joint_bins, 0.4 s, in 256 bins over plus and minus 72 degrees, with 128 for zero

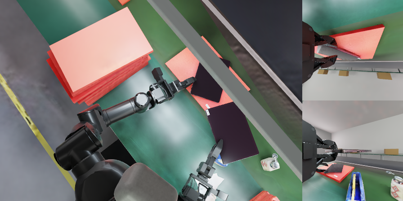R joints 20 -21 23 -126 -97 -9 -5, 452 -77 248, 93 37 -4, -3 -1 -100, 10. L joints -6 21 -14 -85 111 -2 21, 594 235 54, 86 -15 -48, 47 -9 88, 33. Camera 180 71 1395, 12 16 -98, 79 -61 0

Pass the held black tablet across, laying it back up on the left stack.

119 132 132 134 128 131 126 0 140 132 132 112 130 126 132 91
